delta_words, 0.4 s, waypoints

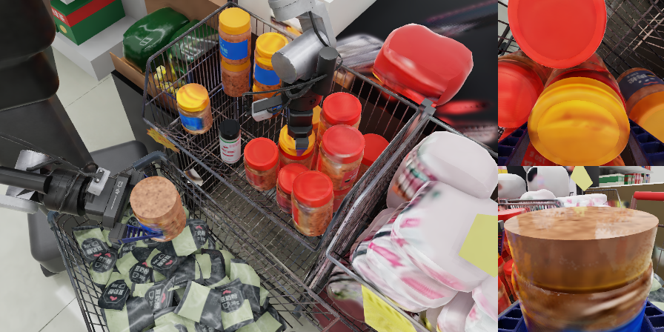R -165 774 375, 99 4 -17, -17 5 -98, 86. L 129 837 611, 0 100 0, 0 0 100, 89. Camera 1001, 1 84 53, 100 -1 0

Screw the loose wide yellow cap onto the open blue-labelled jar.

R right 0 tipaway 0 close 41 L left 25 up 33 near 10 tipaway 1 cw 10 tipleft 1 close 40
